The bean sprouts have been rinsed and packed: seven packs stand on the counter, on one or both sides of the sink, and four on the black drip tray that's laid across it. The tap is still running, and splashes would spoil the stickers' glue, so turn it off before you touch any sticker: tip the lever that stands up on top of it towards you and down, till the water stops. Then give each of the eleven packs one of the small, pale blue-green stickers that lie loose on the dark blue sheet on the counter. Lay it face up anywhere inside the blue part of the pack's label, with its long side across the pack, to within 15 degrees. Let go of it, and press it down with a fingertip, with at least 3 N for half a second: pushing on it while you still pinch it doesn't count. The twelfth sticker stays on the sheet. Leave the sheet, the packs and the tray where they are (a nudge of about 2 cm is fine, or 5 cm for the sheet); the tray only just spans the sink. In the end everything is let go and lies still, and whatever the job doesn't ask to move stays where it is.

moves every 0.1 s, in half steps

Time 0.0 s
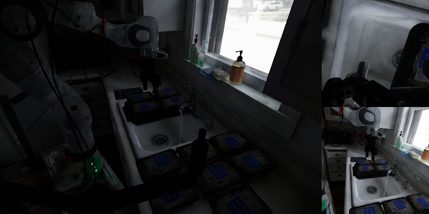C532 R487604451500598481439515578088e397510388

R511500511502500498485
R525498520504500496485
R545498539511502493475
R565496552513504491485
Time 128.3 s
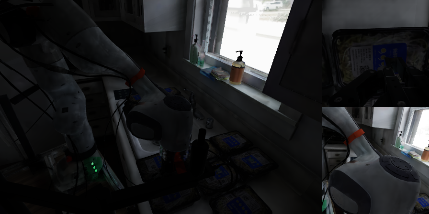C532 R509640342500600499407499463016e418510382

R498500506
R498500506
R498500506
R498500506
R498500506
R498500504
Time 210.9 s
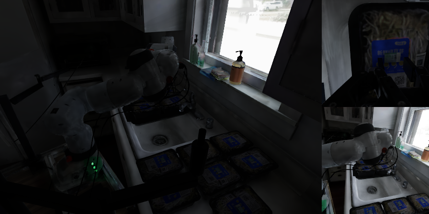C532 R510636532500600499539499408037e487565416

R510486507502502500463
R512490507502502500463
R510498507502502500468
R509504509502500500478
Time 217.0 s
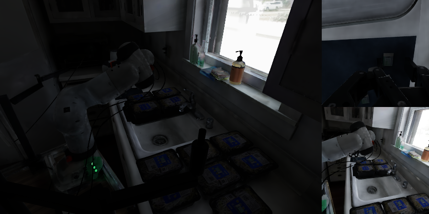C532 R420660556495599510404498472040e472564444

R501508522500510494500
R505502522502508494500
R507498522502506494500
R509494521502506494500
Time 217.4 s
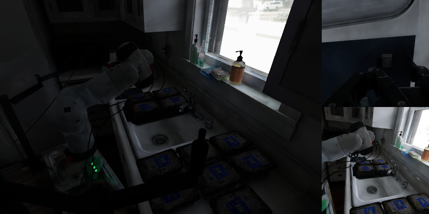C532 R419662556495599510403498475040e472564445

R509494521502504494500
R509494519502504494500
R509494519502502494500
R509494517
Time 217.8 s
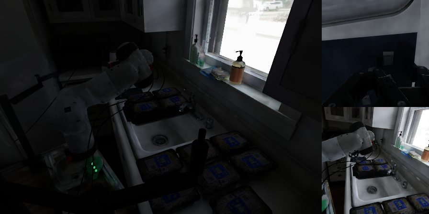C532 R419662558496599511403498476040e471564445

R507494511
R506494504
R506496500
R504498496
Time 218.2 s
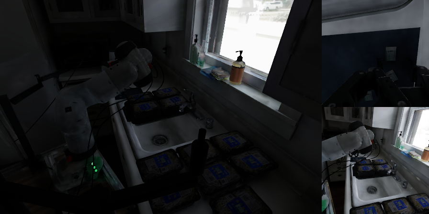C532 R420661559497599512403500476040e470563446

R502500496
R500502496
R496502496
R496502496
R496502496
R496502496
R496502496
R496500496
R496500496
R496500496
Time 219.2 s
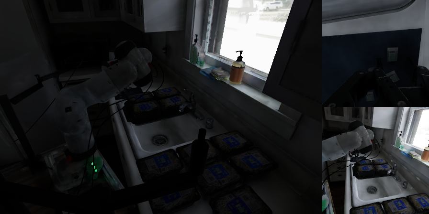C532 R421661559498599512403501476040e470563446

R496500498
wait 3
R498508500
R500514502
R500520502
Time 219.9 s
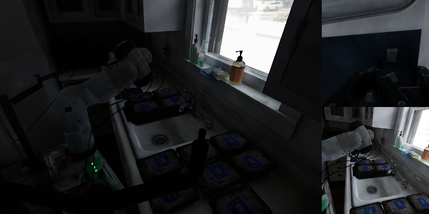C532 R421662559498599511403501476040e470563446

R498522504
R496520504
R496516506
R496514506
